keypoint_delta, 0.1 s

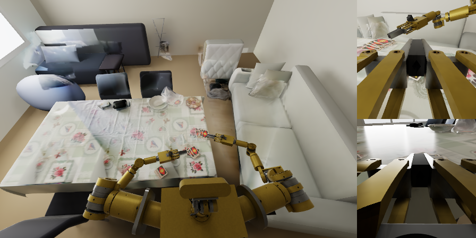R 274 1170 710, -89 21 41, 43 2 90, 0. L 40 1110 516, 95 13 29, 30 -1 -95, 0. Camera 1201, -1 79 62, 100 1 0

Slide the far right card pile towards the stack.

R525500527505508509506507508 L500501500499502500499502500
